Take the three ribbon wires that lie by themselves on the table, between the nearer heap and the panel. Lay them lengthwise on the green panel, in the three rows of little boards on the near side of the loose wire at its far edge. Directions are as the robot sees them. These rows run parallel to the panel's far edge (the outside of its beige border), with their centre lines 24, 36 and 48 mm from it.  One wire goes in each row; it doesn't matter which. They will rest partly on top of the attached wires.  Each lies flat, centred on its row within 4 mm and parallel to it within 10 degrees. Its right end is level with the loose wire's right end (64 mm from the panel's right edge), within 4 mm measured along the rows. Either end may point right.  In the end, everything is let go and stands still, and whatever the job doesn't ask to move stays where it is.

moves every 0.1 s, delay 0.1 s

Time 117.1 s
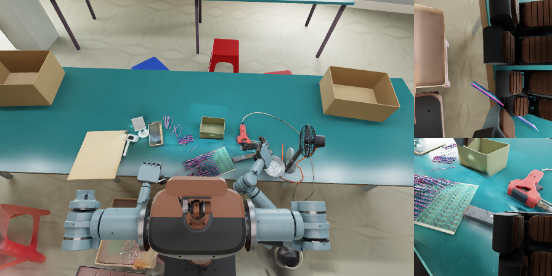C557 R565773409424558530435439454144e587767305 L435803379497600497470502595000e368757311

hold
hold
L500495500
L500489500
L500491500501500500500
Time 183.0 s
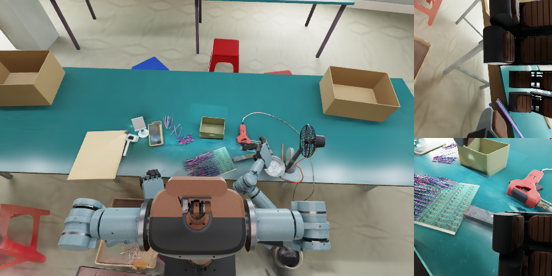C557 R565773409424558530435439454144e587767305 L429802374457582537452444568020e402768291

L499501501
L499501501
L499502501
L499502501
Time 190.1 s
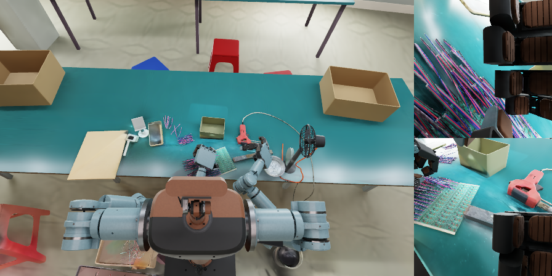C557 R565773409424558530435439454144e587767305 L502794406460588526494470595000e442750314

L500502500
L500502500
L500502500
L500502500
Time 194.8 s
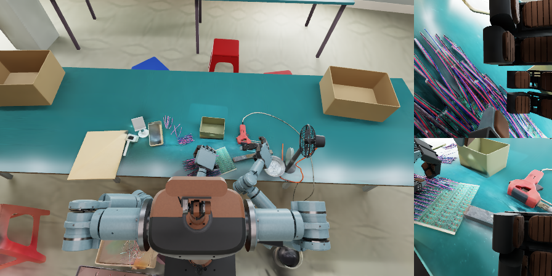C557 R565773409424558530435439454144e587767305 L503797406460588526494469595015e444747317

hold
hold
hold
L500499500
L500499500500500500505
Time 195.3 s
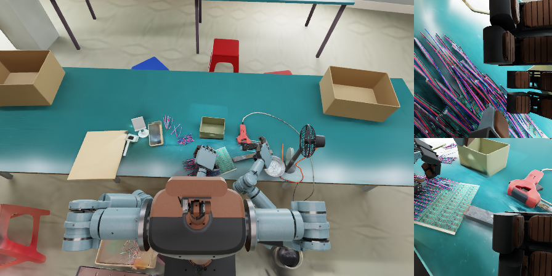C557 R565773409424558530435439454144e587767305 L503796407460588526494469595015e444747317

L500499501500500500505
hold
hold
hold
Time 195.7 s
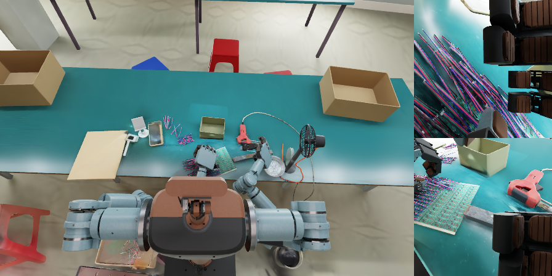C557 R565773409424558530435439454144e587767305 L503796407460588526494469595018e443748317

hold
L500494500
L500488500
L500481499
L500475499
L500485499
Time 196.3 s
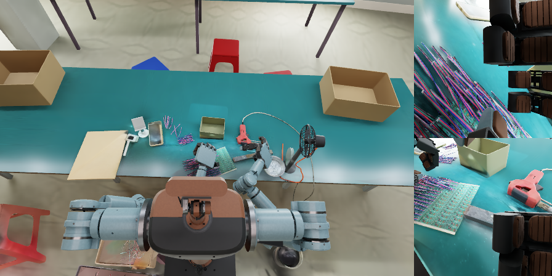C557 R565773409424558530435439454144e587767305 L502788407459587526494469595019e442751312

L500496500
hold
hold
hold
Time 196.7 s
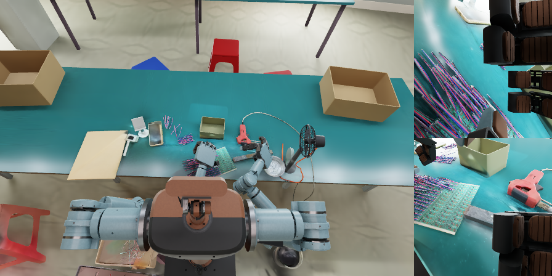C557 R565773409424558530435439454144e587767305 L502787407459588526494469595019e441753310

L498500501e498501500
L490499504500498499500e494504500
L479498508501496498500e489508499
L471497510501496498500e483512498
L465495510501495497500e477514498
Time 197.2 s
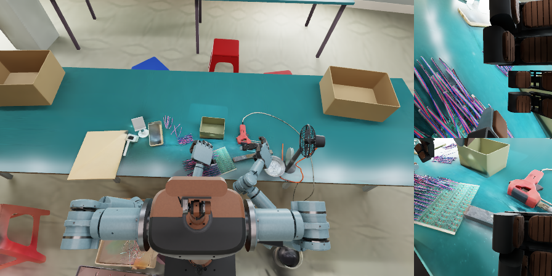C557 R565773409424558530435439454144e587767305 L494786410460588525489469594019e436756309

L463494507501496496500e473515498
L463493504501497496500e469516497
L465491501500498495500e466515497
L470491496499501493500e463514496
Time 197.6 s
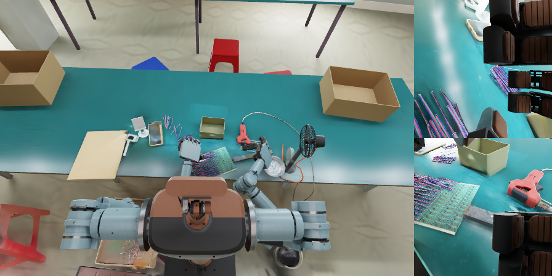C557 R565773409424558530435439454144e587767305 L478783412465591523481469593019e423762308

L476492490499503492500e462512495
L480492485497505493500e462509495
L485494482496507494500e462507495
L491494479496508493500e465504495
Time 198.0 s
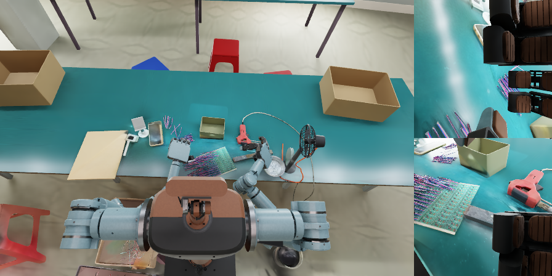C557 R565773409424558530435439454144e587767305 L470780407476595521484474595019e409766306

L495496477495508494500e468502495
L496498478495508495500e472501496
L500497480496507495500e477500496
L500498484497505497500e483499498
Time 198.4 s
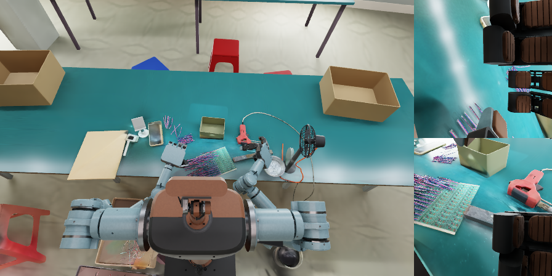C557 R565773409424558530435439454144e587767305 L468778397488598516495483598019e396767304

L500499490498504499500e490499499
L500500497e496500499
hold
hold
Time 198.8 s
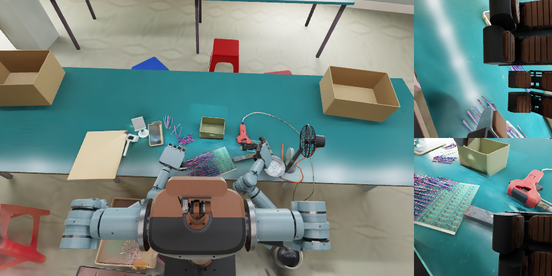C557 R565773409424558530435439454144e587767305 L468778394489598515498485599019e393767304

hold
hold
L505500503500499500526
L509500507500499500526
L511499508500500500510
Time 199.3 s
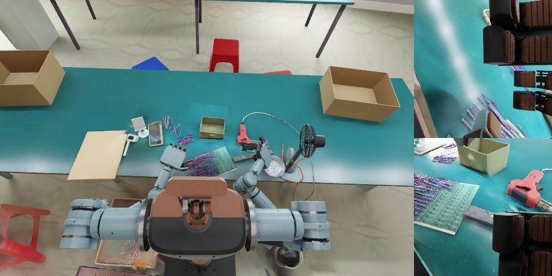C557 R565773409424558530435439454144e587767305 L470779395489598514498486599042e395767305

L511499508
L511500508
L511500508499499500500
L511499508
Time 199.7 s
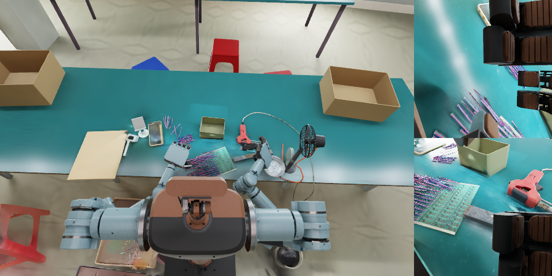C557 R565773409424558530435439454144e587767305 L475779398488598514497486599043e400766307

L512499508500500500520
L512500508500500500520
L512500508499500500508
L511500508
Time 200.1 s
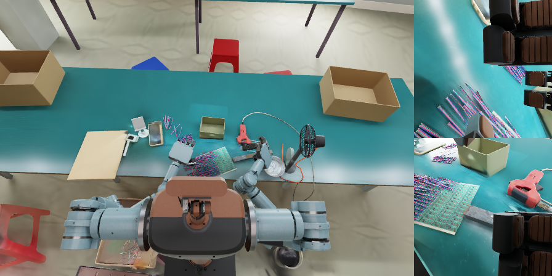C557 R565773409424558530435439454144e587767305 L479779401488598513497487599061e405765310

L511499508
L511500508500499501500
L509500505
L509499505500500500516
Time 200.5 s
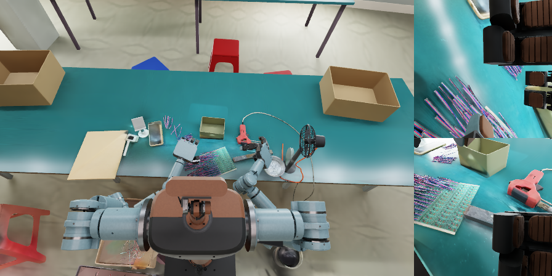C557 R565773409424558530435439454144e587767305 L485779405487598512497487599061e411764313

L511500507500500500516
L512500507500499500507
L512500507
L512500507
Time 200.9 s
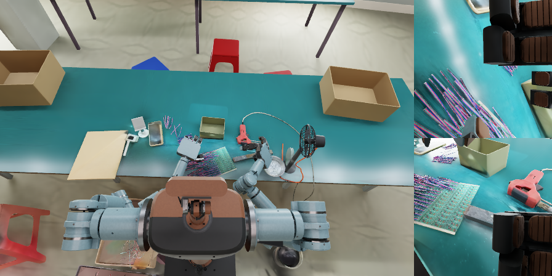C557 R565773409424558530435439454144e587767305 L490779407488599512496488599076e416762315

L511500507499500501500
L511501507499500501511
L512502506500499500511
L512503506500499500505
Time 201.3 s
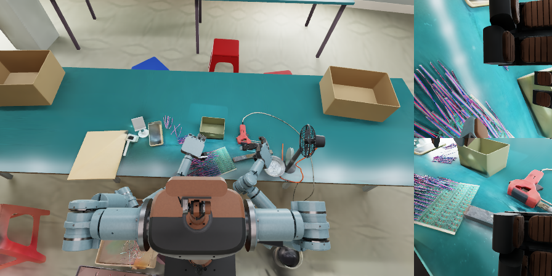C557 R565773409424558530435439454144e587767305 L494780410487599511495489599083e420759318

L512502506
L510502506
L510502505
L505500502
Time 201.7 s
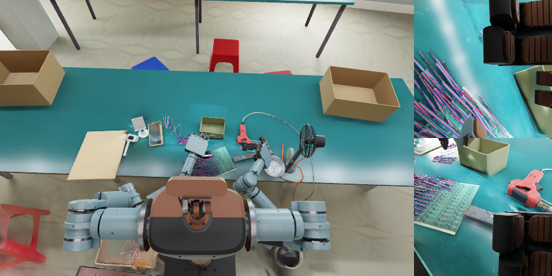C557 R565773409424558530435439454144e587767305 L499782413487599510495489599085e425756321

L504502502499500501507
L505505503499500501507
L505505502
L505505502
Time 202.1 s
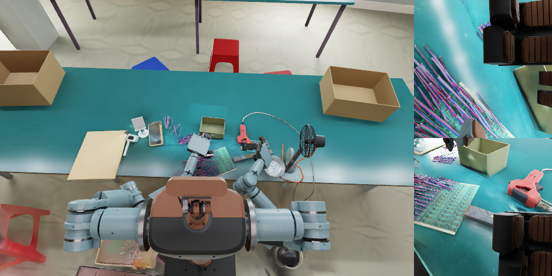C557 R565773409424558530435439454144e587767305 L501783414486599510495490599090e427754323

L505504502
L504503502
L503503502
L503503501
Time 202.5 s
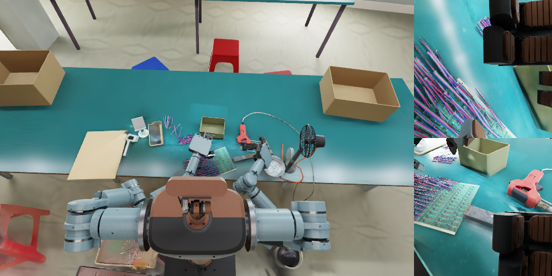C557 R565773409424558530435439454144e587767305 L503785415486599510495490599091e429753324

L503503501
L503502501
L502502501
L502502501
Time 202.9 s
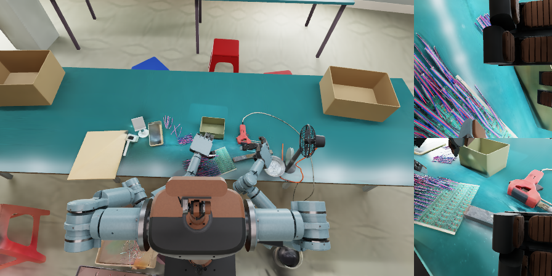C557 R565773409424558530435439454144e587767305 L504786415486599510495490599091e430751325

L502501501
L502501501
L501502501
L501502501
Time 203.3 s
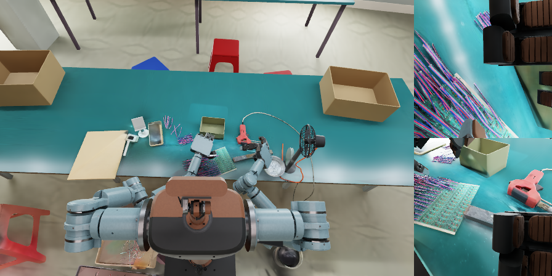C557 R565773409424558530435439454144e587767305 L505787415486599510495490599091e431750326

L502501501
L502501500
L501501500
L501501501500499500500
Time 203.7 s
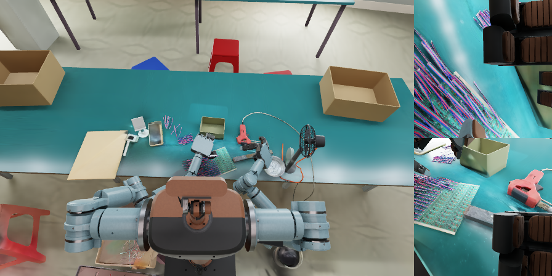C557 R565773409424558530435439454144e587767305 L505788415486599510495490599091e432750326

L502501501
L502502500
L502501501
hold
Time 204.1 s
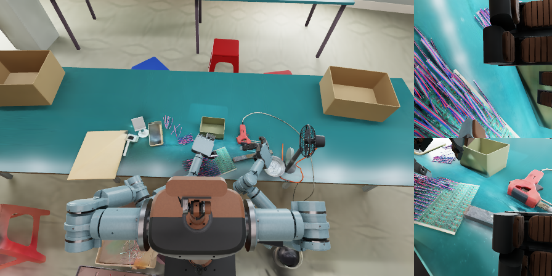C557 R565773409424558530435439454144e587767305 L506788416486599510494490599091e433749327

hold
hold
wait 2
L501502501
L503504501
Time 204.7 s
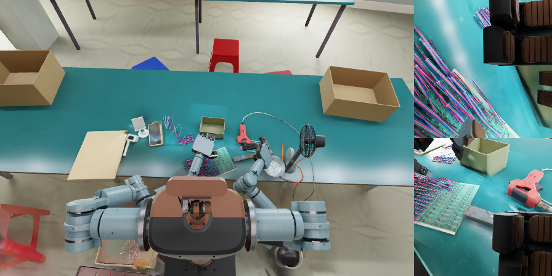C557 R565773409424558530435439454144e587767305 L506789416486599509494490599091e434748327

L503503501
L503502501
L502503501
L502502501
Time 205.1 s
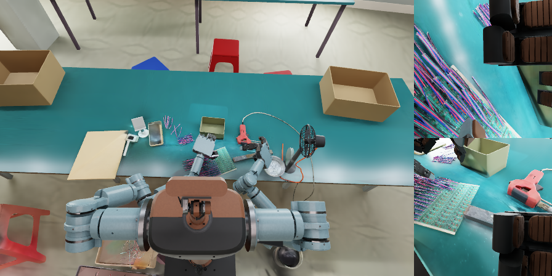C557 R565773409424558530435439454144e587767305 L507790416486599509494490599091e435746328

L502502501
L502502501
L501501501
hold
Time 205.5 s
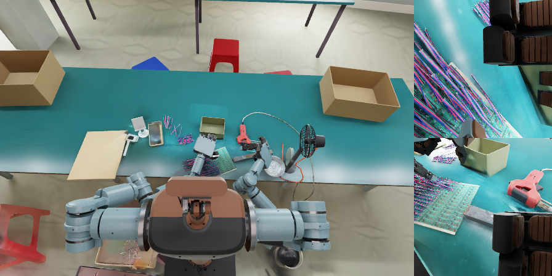C557 R565773409424558530435439454144e587767305 L508791417486599510494489599091e437744329

L501501501
L501502501
L501502500
L501502500
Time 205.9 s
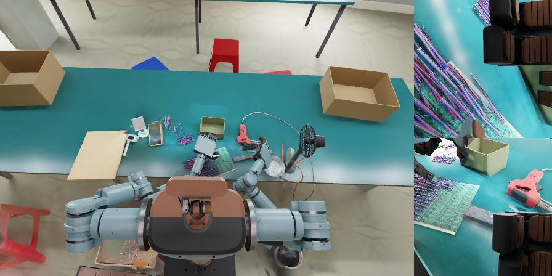C557 R565773409424558530435439454144e587767305 L509792417486599510494489599091e438743329

L501502501
L501502501
L501501500
L501502500
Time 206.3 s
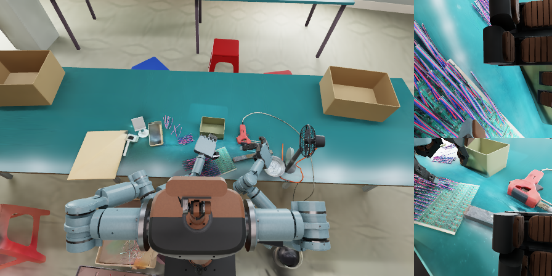C557 R565773409424558530435439454144e587767305 L509792417486599510494489599091e440741330

L501502500
Le500502498
hold
hold
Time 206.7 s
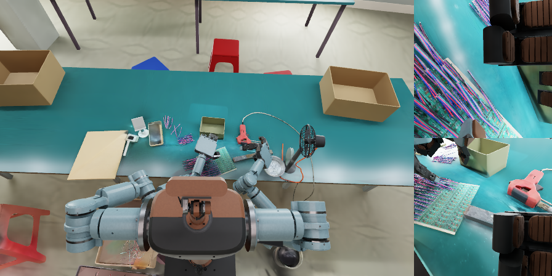C557 R565773409424558530435439454144e587767305 L510792417486598511494488599091e441740330

hold
hold
hold
hold
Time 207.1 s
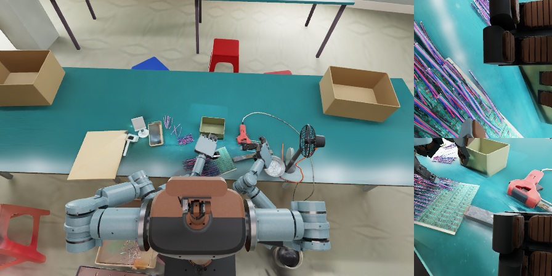C557 R565773409424558530435439454144e587767305 L510792417486599510494489599091e441741330

L500501500
L500502500
L500502500
hold
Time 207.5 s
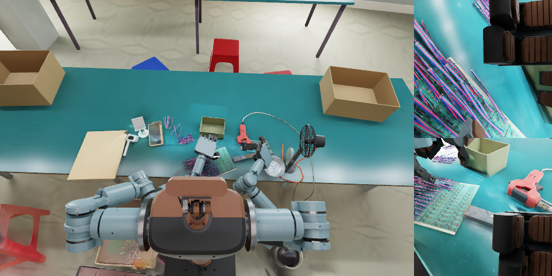C557 R565773409424558530435439454144e587767305 L509793417486599510494489599091e441740330

L500501500
L500502500
L500502500
hold
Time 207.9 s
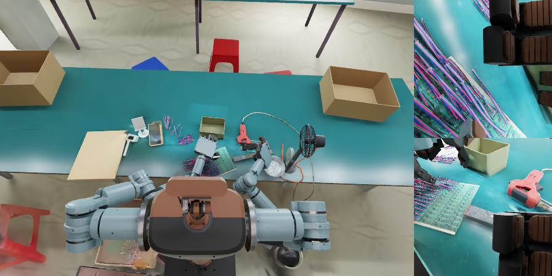C557 R565773409424558530435439454144e587767305 L509794417486599510494489599091e442739330

L500501500
L501502500
hold
L500502500e497507497
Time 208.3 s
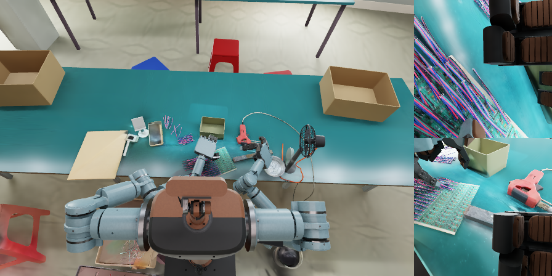C557 R565773409424558530435439454144e587767305 L510795417486599510494489599091e443738330

L500502500e497508497
L498503499
L500502499
L501502500
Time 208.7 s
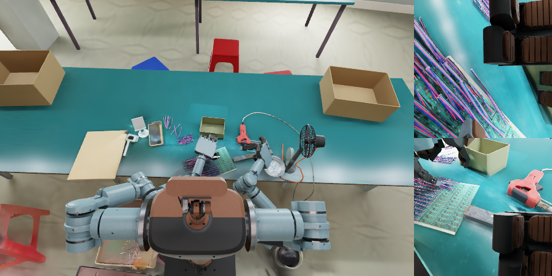C557 R565773409424558530435439454144e587767305 L509795417486599510494489599091e443739330

L500502499
L500501500
L500503499
hold
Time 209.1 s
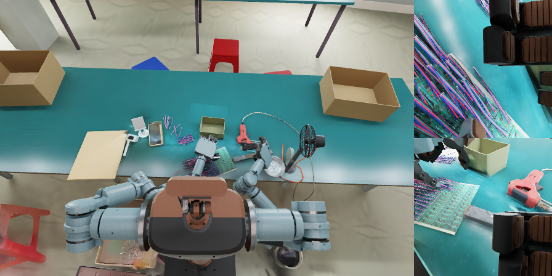C557 R565773409424558530435439454144e587767305 L510795417486599510494489599090e443738330

L500500500
hold
hold
hold
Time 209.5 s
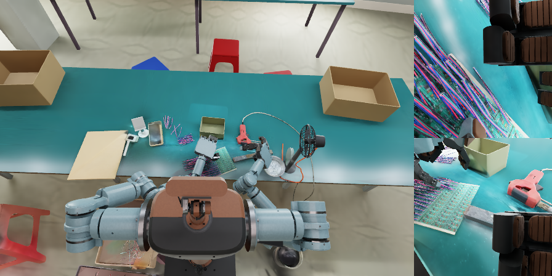C557 R565773409424558530435439454144e587767305 L510795417486599510494489599090e444738330

hold
L500501499
hold
L501500499
L501500498
L500501498e497509494
L501500498e497509494
hold
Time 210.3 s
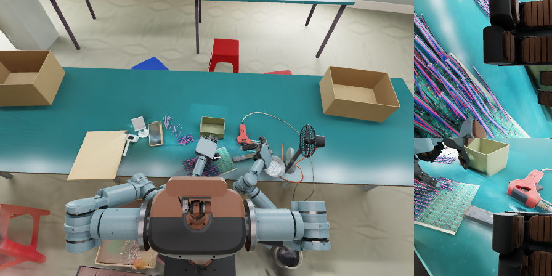C557 R565773409424558530435439454144e587767305 L510795416486598510494489599091e443739329

hold
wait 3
L500497500
L500494500
L500495501
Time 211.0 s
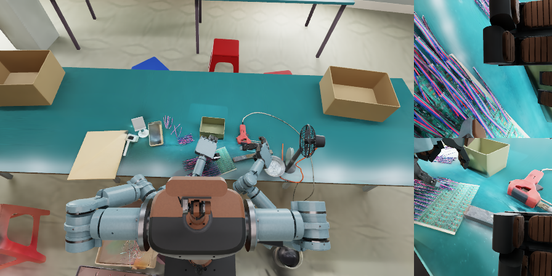C557 R565773409424558530435439454144e587767305 L510794416486598510494489599091e442741328

L500498502
L499500502
L499499502
L499499502
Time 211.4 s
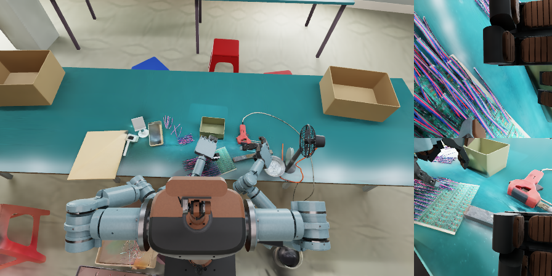C557 R565773409424558530435439454144e587767305 L510794416486599510494489599091e441742328

L499500502
L499500502
L498500501
hold
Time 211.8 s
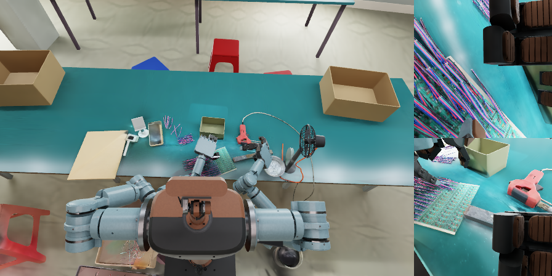C557 R565773409424558530435439454144e587767305 L509794418486598510494489599091e441742328

hold
hold
hold
hold
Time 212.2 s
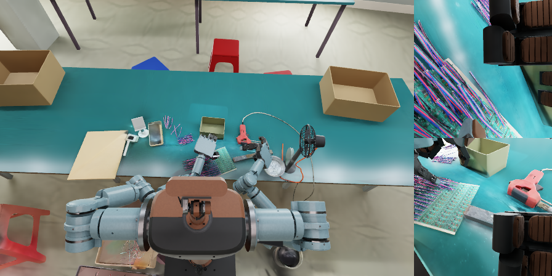C557 R565773409424558530435439454144e587767305 L509793418486598510494489599091e441742328

hold
L501501500
L501502499
L500502499
L500501500
L501502499
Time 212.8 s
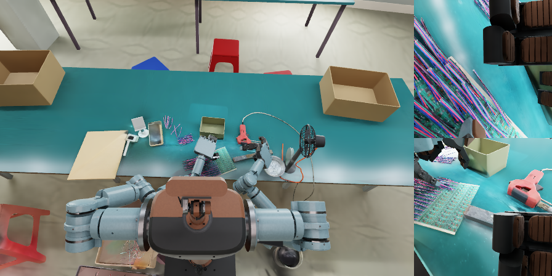C557 R565773409424558530435439454144e587767305 L509795417486598510494489599091e441742328

L501502500
hold
hold
hold
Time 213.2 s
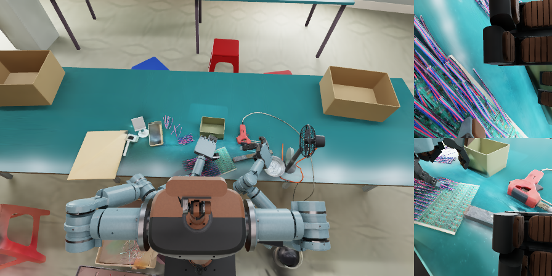C557 R565773409424558530435439454144e587767305 L509795417486599510494489599091e442740329

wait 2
L500501499
hold
L500500499
L501501499
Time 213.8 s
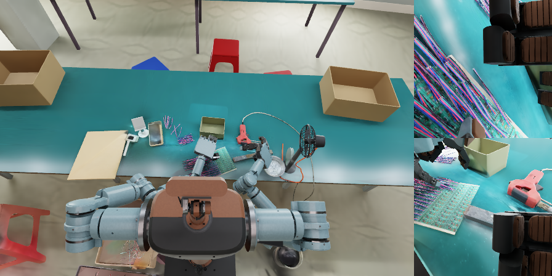C557 R565773409424558530435439454144e587767305 L509795417486598510494489599091e442740329

L502500498
L500501497e499505495
hold
L500502498
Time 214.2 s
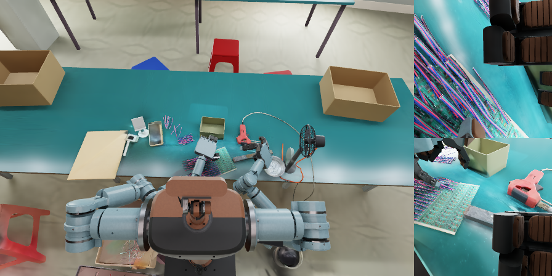C557 R565773409424558530435439454144e587767305 L510795417486598510494489599091e442741328

hold
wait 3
L500497500
L500494500
L501488500
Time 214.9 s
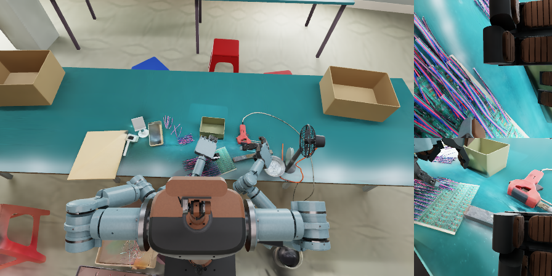C557 R565773409424558530435439454144e587767305 L510794416486598510494489599091e441742327

L500484500
L500489500
hold
hold
